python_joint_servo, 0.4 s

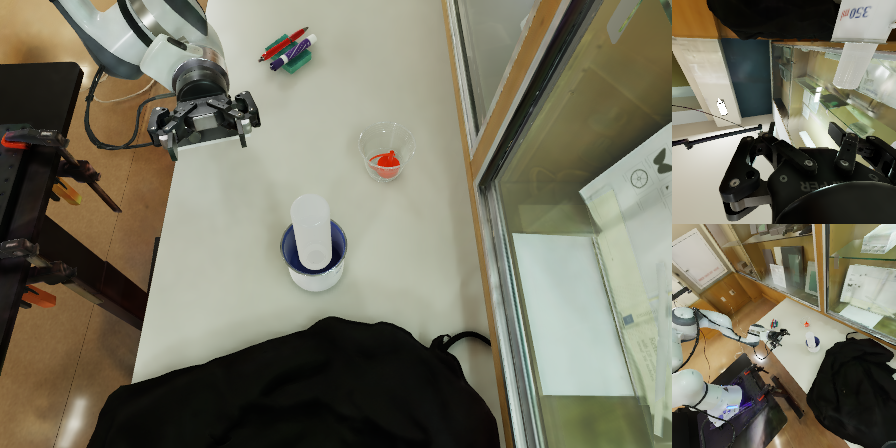R joints 70 70 -38 -112 -48 98 151, 492 -26 204, 19 -94 28, 98 19 -2, 88. Camera 643 -399 697, 2 45 -89, 100 -6 -1
arm.servo_j([1.223, 1.220, -0.669, -1.953, -0.841, 1.708, 2.632])
arm.gripper.move(0.088)

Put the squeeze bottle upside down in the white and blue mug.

arm.servo_j([1.243, 1.204, -0.690, -1.986, -0.812, 1.730, 2.628])
